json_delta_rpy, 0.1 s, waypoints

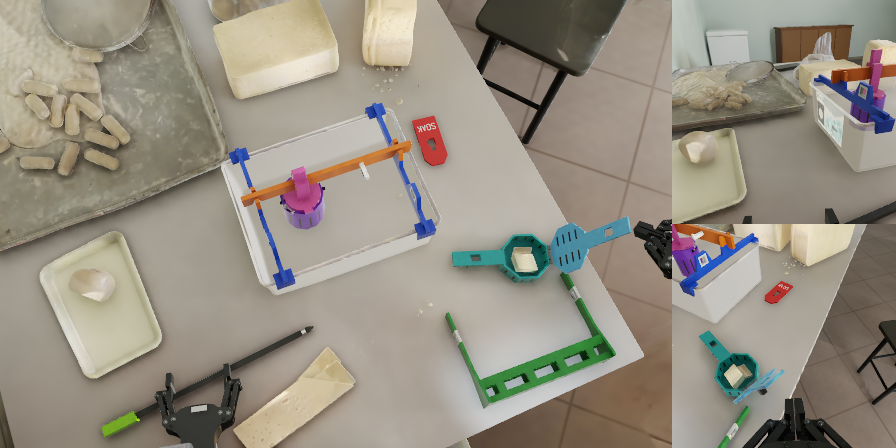R 289 -453 134, 75 36 -56, 43 -90 0, 0. L 341 162 49, 92 -23 -31, -24 -97 0, 70. Camera 181 27 968, 30 -12 -94, -38 -93 0

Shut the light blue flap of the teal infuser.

{"right": {"position": {"x": 4.7, "y": 13.2, "z": 9.3}, "rotation": {"roll": 0.2, "pitch": -0.1, "yaw": 0.2}}, "left": {"position": {"x": 0.4, "y": 0.8, "z": -0.3}, "rotation": {"roll": -0.3, "pitch": 0.3, "yaw": 0.1}}}
